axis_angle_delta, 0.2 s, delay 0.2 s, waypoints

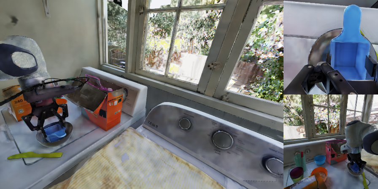R 303 105 68, 5 -30 -95, -99 -17 0, 60. Camera 248 -375 430, 70 59 -40, 67 -73 12

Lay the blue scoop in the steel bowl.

position: 0.4 0.0 -0.7; rotation: 0.74 -0.24 -0.63 0.5; gripper: 2.0
